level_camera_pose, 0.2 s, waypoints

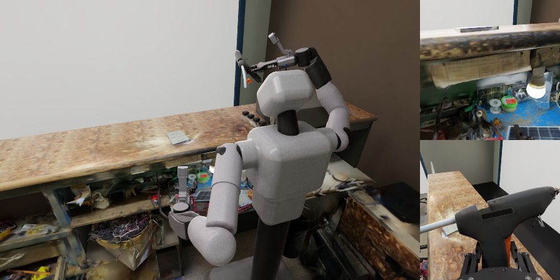R 200 326 1260, -94 30 15, 15 -1 99, 47. L -116 779 916, -5 26 96, 100 1 5, 70. Camera 961, 0 50 86, 100 0 0
R550581565406530515515499599047 L471695479495526596600501505070

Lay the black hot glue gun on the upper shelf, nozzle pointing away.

R532604567420560507507497600003
